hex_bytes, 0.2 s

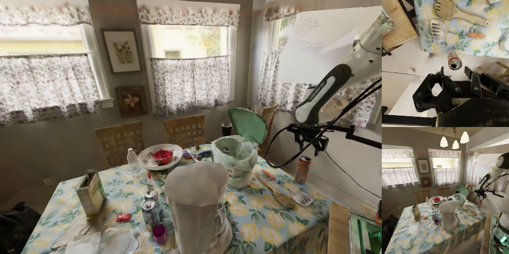R 585 455 712, 15 99 6, -47 2 88, 67. Camera 663, -2 36 93, 100 7 0

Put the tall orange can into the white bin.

7FD7FD7F28008008003CF
